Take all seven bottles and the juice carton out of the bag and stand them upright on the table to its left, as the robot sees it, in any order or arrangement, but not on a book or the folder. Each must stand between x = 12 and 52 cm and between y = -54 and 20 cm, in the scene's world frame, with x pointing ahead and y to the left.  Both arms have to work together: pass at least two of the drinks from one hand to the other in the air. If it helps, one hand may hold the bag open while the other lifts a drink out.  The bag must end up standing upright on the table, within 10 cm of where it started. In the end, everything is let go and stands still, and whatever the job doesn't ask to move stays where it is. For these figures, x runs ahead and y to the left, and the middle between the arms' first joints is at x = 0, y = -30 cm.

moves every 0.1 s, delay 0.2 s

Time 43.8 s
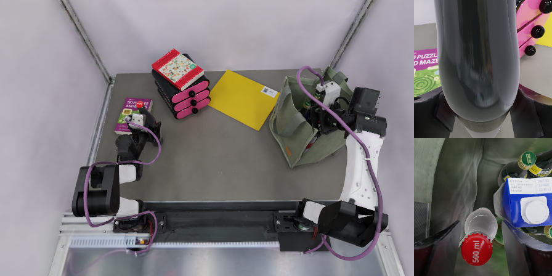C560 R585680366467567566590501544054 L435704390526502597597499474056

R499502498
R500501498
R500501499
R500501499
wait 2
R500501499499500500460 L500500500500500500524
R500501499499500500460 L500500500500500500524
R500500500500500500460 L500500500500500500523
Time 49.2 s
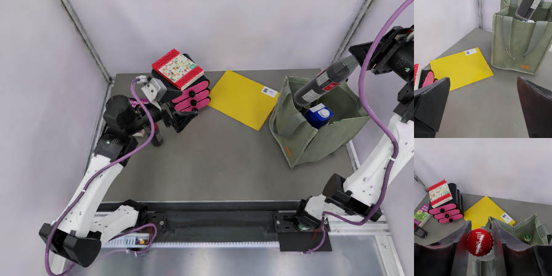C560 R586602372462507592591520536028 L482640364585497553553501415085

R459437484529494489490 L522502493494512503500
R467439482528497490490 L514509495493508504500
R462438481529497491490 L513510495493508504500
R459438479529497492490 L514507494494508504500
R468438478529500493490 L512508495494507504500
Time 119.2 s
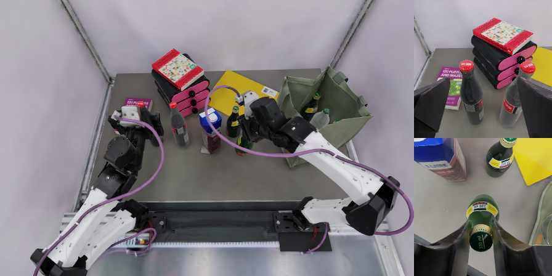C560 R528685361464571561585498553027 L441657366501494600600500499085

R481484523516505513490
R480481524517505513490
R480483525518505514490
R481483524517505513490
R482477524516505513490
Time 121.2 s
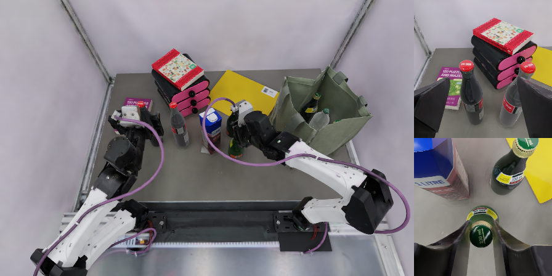C560 R521698367459560569586500551027 L441657366501494600600500499085

R498497501
R499497501
R499497501
R499497500
R499497500
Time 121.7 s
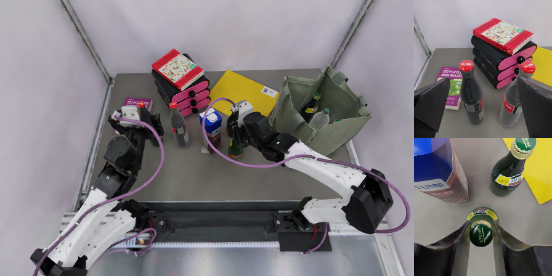C560 R521698367461559571587500549027 L441657366501494600600500499085

R499497500
R498497500
R499497500
R499497500
R499497500
R499497500
R499497501
R499497501
R499497501
R499497501
R499497501
R499498501
R499498501501500501526
R499498501501500501526
R499498501501500501525
R502501499
R503503498
R503503497
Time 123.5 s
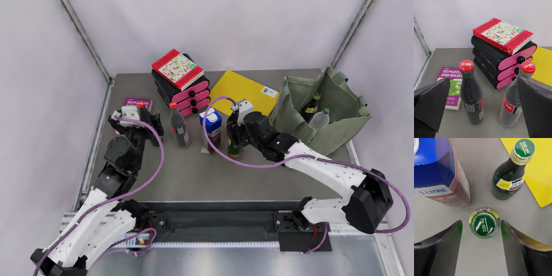C560 R520697368459556572587501549052 L441657366501494600600500499085

R503503497
R505492494
R507481491
R514462488498500497500
R519445488498501498500
R531439492497503497500
R542445496494505495500
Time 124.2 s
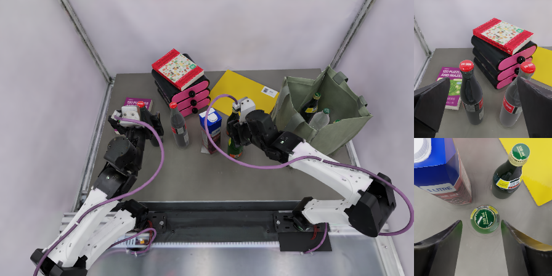C560 R521690366458556572587502549052 L441657366501494600600500499085

R553457501491506492500
R559466504489506491500
R560474506487504490500
R560481507486503490500
R554491506486502491500
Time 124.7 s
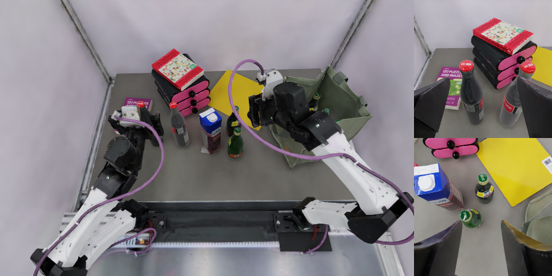C560 R536661369464552577591503541052 L441657366501494600600500499085

R548499504486500492500
R542504502487499493500
R528508500489497495500
R529510502490498496500
R532511504491498497500
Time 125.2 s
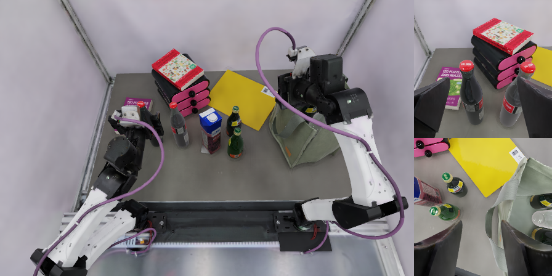C560 R557651374474560575595501532052 L441657366501494600600500499085

R541509509491501497500
R532509508493500498500
R529514506493499498500
R530518505493498499500
R538520508493500499500
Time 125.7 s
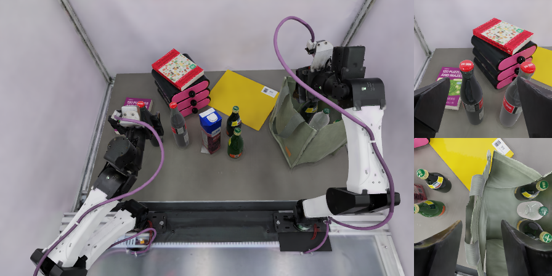C560 R570652378479565573596500528052 L441657366501494600600500499085

R530519508493500499500
R527523508493499499500
R527525507494499500500
R534529507494500500500
R529528507494501500500
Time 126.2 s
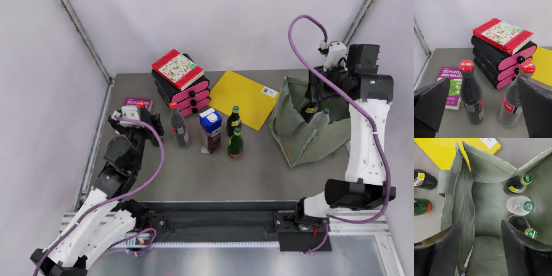C560 R583656381482568571597500525052 L441657366501494600600500499085

R527531510495500500500
R527533511496499500500
R532535511496500500500
R538538510496502500500
R536538510497501500500
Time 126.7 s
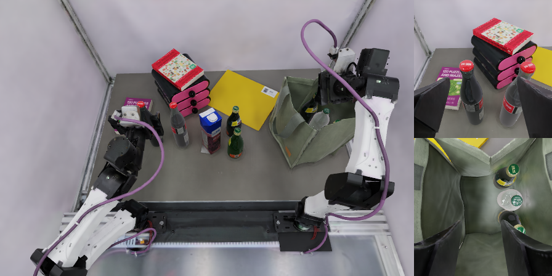C560 R593664381485572568598501521052 L441657366501494600600500499085

R529534508
R526530507499499500500
R522526507499499501500
R521525505
R518524504
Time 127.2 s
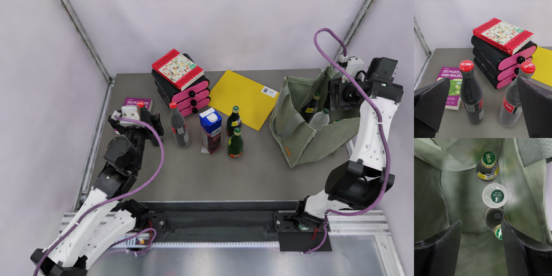C560 R605675383489574566599500516052 L441657366501494600600500499085

R515523503498499501500
R512521502
R510519502
R511519501498499502500
R511519501497499502500
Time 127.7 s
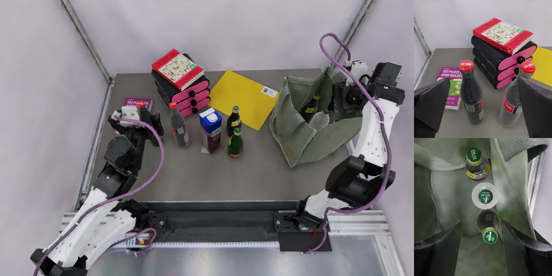C560 R611679384490574567599499515052 L441657366501494600600500499085

R510520500497499502500
R509519500497499502500
R506517500497499503500
R505514500498499503500
R503513500498499503500
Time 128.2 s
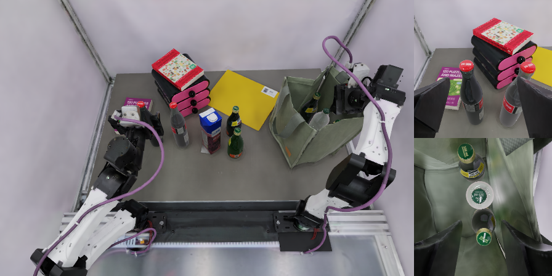C560 R613682384491574567599499514052 L441657366501494600600500499085

R503513500498499503500
R503513500498499502500
R502513499497499502500
R502512499497499502500
R501508500
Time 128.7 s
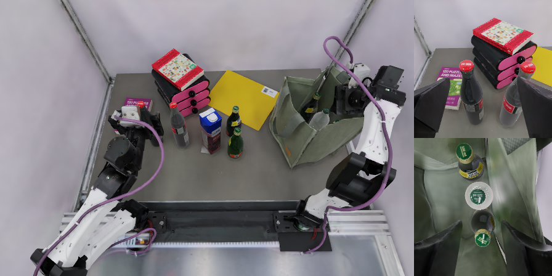C560 R614683384491574567599500515052 L441657366501494600600500499085

R500504499
hold
R499500498
R499500498
R499500498
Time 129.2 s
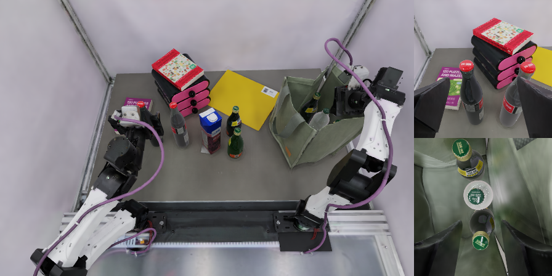C560 R615685384489575565599501515052 L441657366501494600600500499085

hold
hold
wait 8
R501507495
R501515490
R502522487
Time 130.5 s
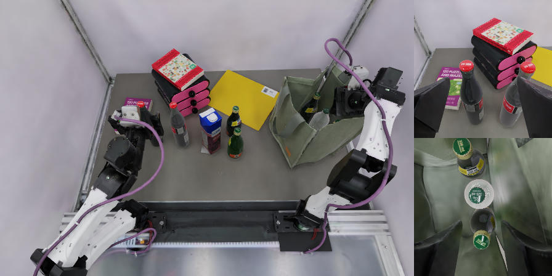C560 R614686384489576565599502515052 L441657366501494600600500499085

R503517491504500498500
R505509498507499496500
R505503503508499496500
R505500505507499496500
R505499506507499496500
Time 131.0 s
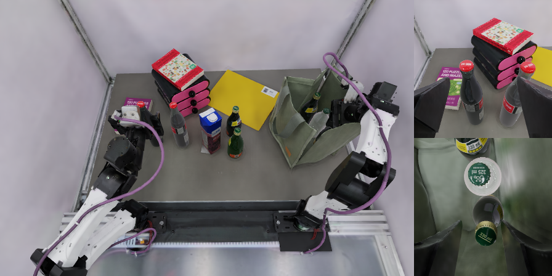C560 R614697376487579560599506514052 L441657366501494600600500499085

R505500505506499497500
R504500504506499497500
R504501504505499497500
R504501504505499497500
R503500504505499497500
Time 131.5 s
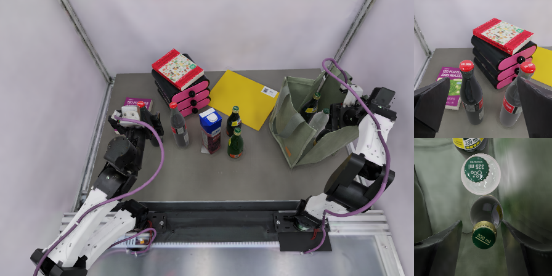C560 R614700376488577562599505514052 L441657366501494600600500499085

R502500504504499498500
R501500503503499499500
R500501503
R500501502
R500501502
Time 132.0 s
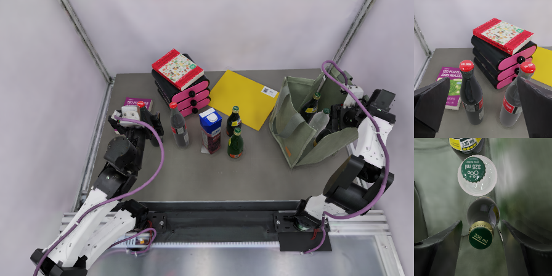C560 R615700376489576565599502514052 L441657366501494600600500499085

R500502502
R500502501
R500503500
R500503500
R500503500
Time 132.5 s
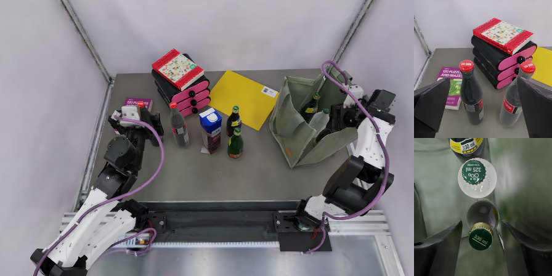C560 R615699377489574566599501515052 L441657366501494600600500499085

R500503499
R500503499498500501460
R500503499498500501460
R500503499499500501460
R500503499498500501474
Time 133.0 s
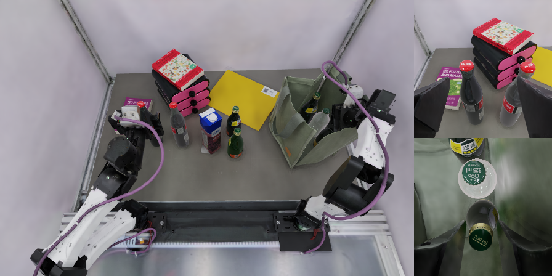C560 R615699377489574566599501515034 L441657366501494600600500499085

R500503499498501501474
R500503499499501501474
R500495499
R499488499
R497471497
R495455495
R489434491501499500490
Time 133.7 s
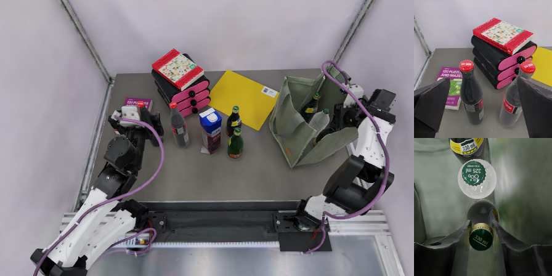C560 R615699377488575565599502516027 L441657366501494600600500499085

R486414492506499497490
R490420499511499495490
R487416500515498494490
R480416497516498496490
R480425497515498497490
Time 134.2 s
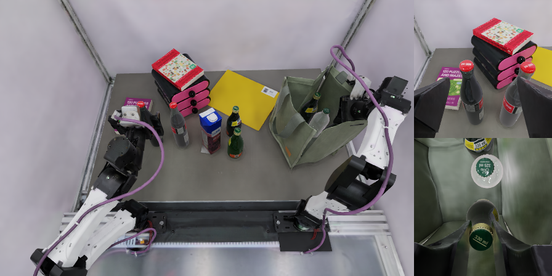C560 R613686373485578560599507515027 L441657366501494600600500499085

R476414500520497497490
R479431502519496497490
R474419500522496498490
R477429502521496498490
R472415502526495498490
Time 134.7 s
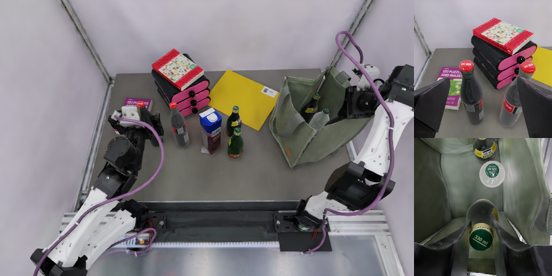C560 R610672372485576563599507516027 L441657366501494600600500499085

R475427503524495498490
R471415501527494499490
R474426501525495498490
R469413499529494499490
R473428501526494498490
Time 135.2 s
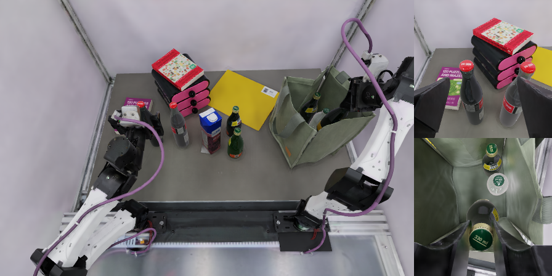C560 R606658371483569570598507517027 L441657366501494600600500499085

R468414498529493499490
R472425499527494498490
R465412496531493499490
R469427497527493499490
R463413494531492499490
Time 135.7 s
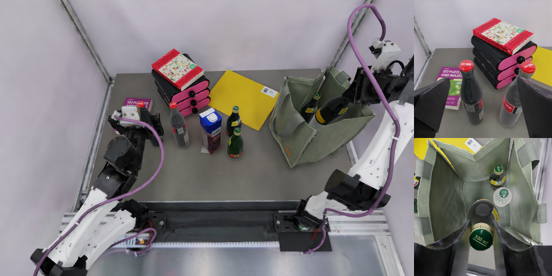C560 R602645371480559578598508519027 L441657366501494600600500499085

R468422494528492497490
R472432494526493496490
R464430491527492498490
R456424487528491499490
R459425487528492498490
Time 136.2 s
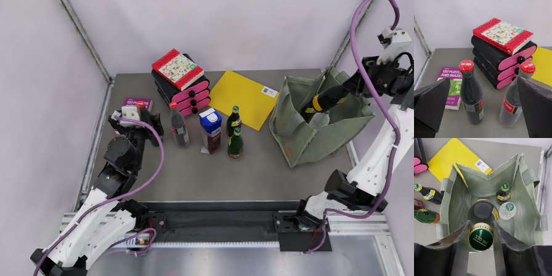C560 R597633371477549584597509521027 L441657366501494600600500499085

R465427487529492495490
R463431482528493495490
R457431480528493495490
R460434482528493494490
R471436483527496494490
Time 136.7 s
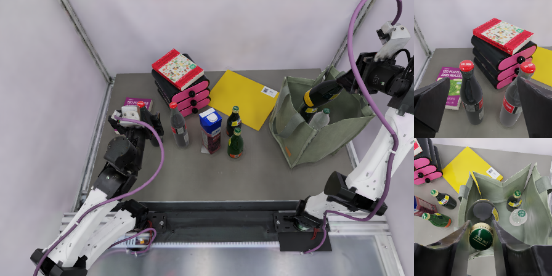C560 R588627369471543585596514526027 L441657366501494600600500499085

R478436483528498494490
R472439483527498493490
R461440479526497493490
R464440479526497494490
R465439475527498496490
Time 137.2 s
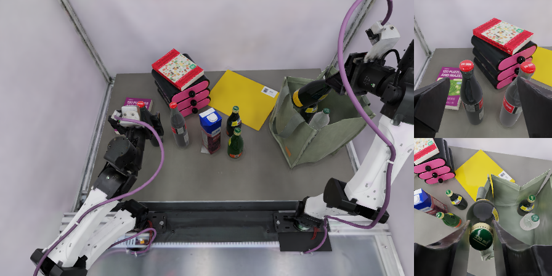C560 R578624366465541584594514532027 L441657366501494600600500499085

R469444474525500497490
R466451473524501496490
R465454474522500499490
R473463476520502501490
R482466482520506503490
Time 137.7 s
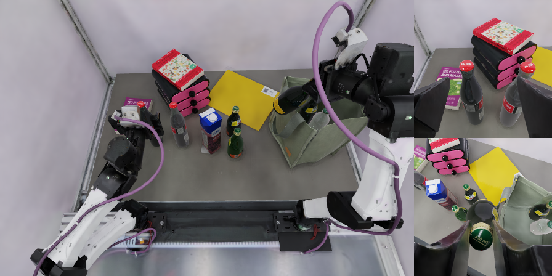C560 R560624359457543579589507544027 L441657366501494600600500499085

R489467488520507504490
R491468493521507506490
R491468497522507510490
R490474498521507511490
R493462501523507514490
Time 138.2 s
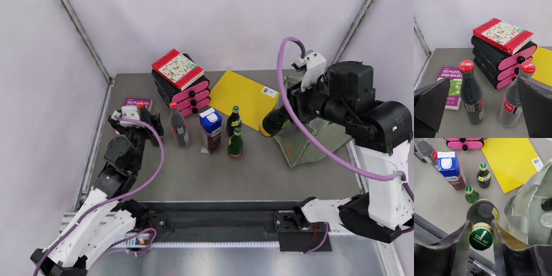C560 R547635350457555571586501552027 L441657366501494600600500499085

R492461505522506516490
R491464509522506517490
R488474507520505516490
R489468506520504517490
R488469507519504517490
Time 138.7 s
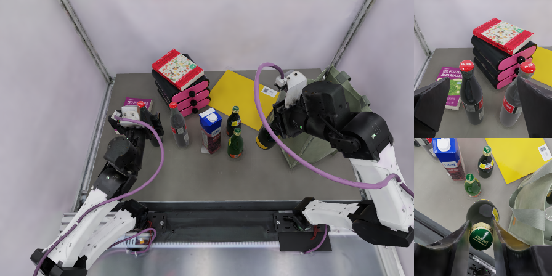C560 R543647346460561568585496553027 L441657366501494600600500499085

R488470510519505518490
R485477509518504517490
R488470509518504518490
R487472510517504518490
R485474512517504518490
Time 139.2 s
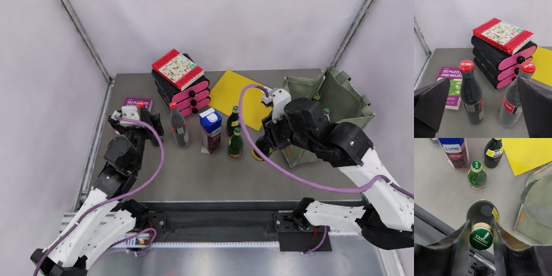C560 R539662343460567563582495557027 L441657366501494600600500499085

R482482512517503518490
R484474512517503517490
R484476513516503517490
R482476515517503518490
R480485515516503518490
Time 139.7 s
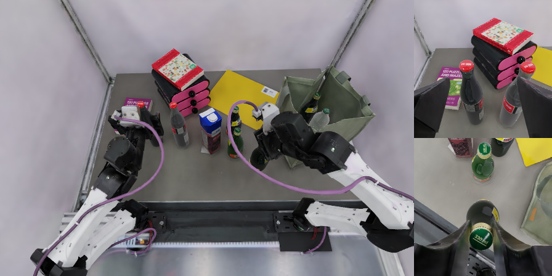C560 R537673341461570560581496558027 L441657366501494600600500499085

R482478514516503517490
R481478515516503517490
R479479517516503518490
R476487518516502519490
R479480517516503518490
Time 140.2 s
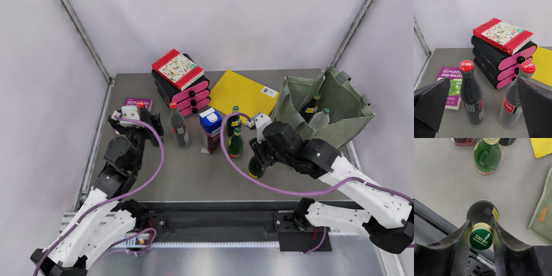C560 R536686340462573557580496560027 L441657366501494600600500499085

R479478517516502518490
R477473518517502519490
R476474519517502520490
R477474518517502519490
R478469518516502519490
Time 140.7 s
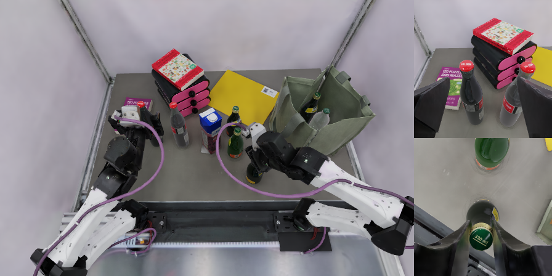C560 R535699340463575555580495560028 L441657366501494600600500499085

R481474515514502516490
R484478513512502514490
R486481511511502512490
R488484510509501511490
R489487508508501509490
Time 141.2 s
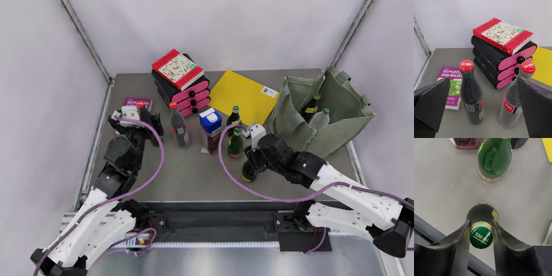C560 R532699342458568560580498559028 L441657366501494600600500499085

R490490507507501508490
R492492506507501507490
R494492504506501506490
R495493503505501505490
R496493502504501504490
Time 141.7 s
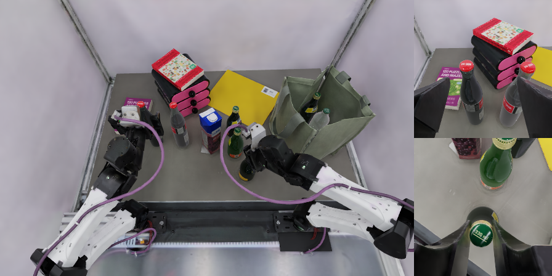C560 R530699344455563563581499559028 L441657366501494600600500499085

R497493502503501503490
R497493501503501503490
R497492501503501503490
R497493501503501503490
R498493501503501503490
R498493502502501503490
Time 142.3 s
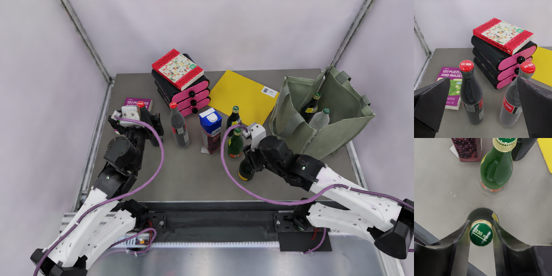C560 R530699344454562564581499559027 L441657366501494600600500499085

R498494502502501503490
R498494502501501503490
R498494502502501503490
R498494502501501502526
R498494502501501502526
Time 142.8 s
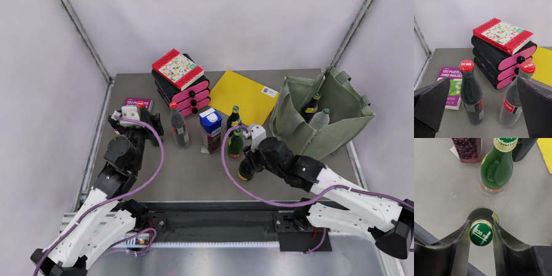C560 R530699344454561564581499559027 L441657366501494600600500499085

R498494502501500502524
R499496502
R500497501
R501498501
R501498501
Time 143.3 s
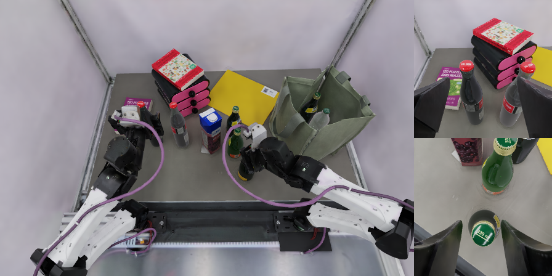C560 R529698344453559565581501558052 L441657366501494600600500499085

R503486497
R505474494
R512454493500501499500
R520443493499502498500
R532443498496504495500
R543450504494506492500
